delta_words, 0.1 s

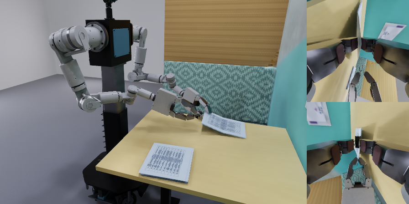R 272 573 1329, 92 34 -20, -33 94 10, 23. L 392 612 1424, 51 23 -83, 23 -96 -13, 16. Base. Head 6 52. Camera 672, 0 34 94, 100 0 0

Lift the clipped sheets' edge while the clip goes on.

R right 9 tipaway 0 close 1 L left 8 up 2 near 30 ccw 4 tipleft 2 B500500500
